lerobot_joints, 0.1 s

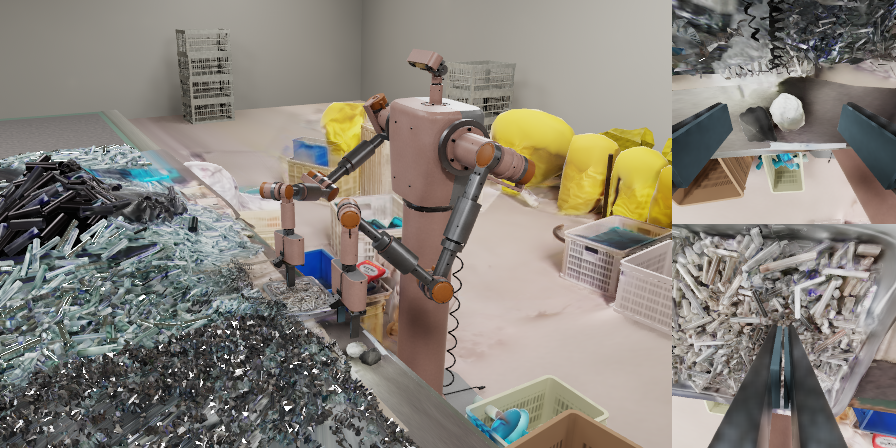R joints 152 -107 -124 -46 28 100 29, 492 16 23, 2 12 -99, 18 -98 -12, 1. L joints -114 -85 102 -110 -12 131 -20, 455 416 75, 1 0 -100, 4 -100 0, 78. Camera 952 1672 844, -33 -88 -34, -94 35 0
{"right_j1.pos": 151.6, "right_j2.pos": -107.4, "right_j3.pos": -124.3, "right_j4.pos": -46.5, "right_j5.pos": 28.2, "right_j6.pos": 100.4, "right_j7.pos": 29.2, "right_grip.pos": 2, "left_j1.pos": -114.0, "left_j2.pos": -85.0, "left_j3.pos": 102.0, "left_j4.pos": -109.7, "left_j5.pos": -12.4, "left_j6.pos": 131.2, "left_j7.pos": -19.6, "left_grip.pos": 100}

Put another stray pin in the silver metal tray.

{"right_j1.pos": 151.6, "right_j2.pos": -107.4, "right_j3.pos": -124.3, "right_j4.pos": -46.5, "right_j5.pos": 28.2, "right_j6.pos": 100.4, "right_j7.pos": 29.2, "right_grip.pos": 0, "left_j1.pos": -114.0, "left_j2.pos": -85.0, "left_j3.pos": 102.0, "left_j4.pos": -109.7, "left_j5.pos": -12.4, "left_j6.pos": 131.2, "left_j7.pos": -19.6, "left_grip.pos": 100}
